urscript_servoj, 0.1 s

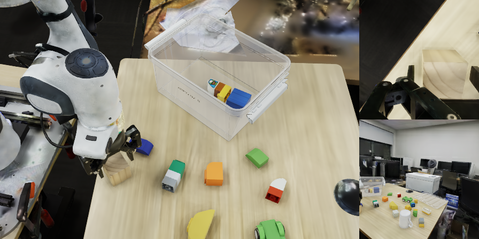R joints 5 3 -1 -170 11 175 40, 313 9 35, 0 0 -100, 70 71 0, 76. Camera 550 -412 817, -11 60 -79, 98 19 0
servoj([0.0901, 0.0569, -0.0099, -2.9739, 0.1858, 3.0488, 0.6912])
rq_move(34)

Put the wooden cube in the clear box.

servoj([0.0945, 0.0639, -0.0191, -2.9678, 0.1858, 3.0443, 0.6868])
